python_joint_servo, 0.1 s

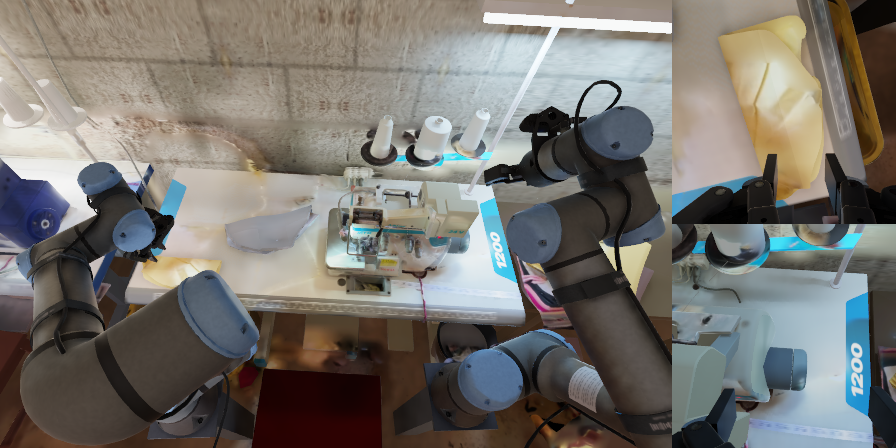R joints -72 -54 -112 -77 81 15, 372 -409 427, 48 0 -88, 1 -100 1, 87. L joints -52 -74 -130 -66 90 147, 349 460 161, 0 0 -100, -94 33 0, 35. Camera -145 7 1018, 56 -4 -82, -3 -100 3
right.servo_j([-1.253, -0.934, -1.956, -1.345, 1.421, 0.257])
right.gripper.move(0.087)
left.servo_j([-0.901, -1.286, -2.268, -1.156, 1.567, 2.565])
left.gripper.move(0.035)

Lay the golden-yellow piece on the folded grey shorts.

left.servo_j([-0.881, -1.292, -2.308, -1.112, 1.567, 2.586])
left.gripper.move(0.034)
